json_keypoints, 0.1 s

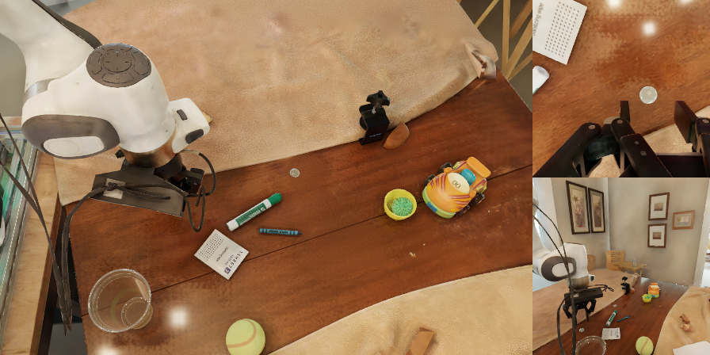R 383 42 56, -1 -1 -100, -97 25 0, 46. Camera 534 -313 785, 3 46 -89, 100 -6 0
{"arm": {"points": [383.9, 43.4, 175.9, 415.3, 34.0, 55.8, 351.0, 50.7, 56.1]}}

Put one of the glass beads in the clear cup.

{"arm": {"points": [387.1, 44.3, 173.5, 418.6, 35.2, 53.5, 354.8, 51.8, 53.6]}}
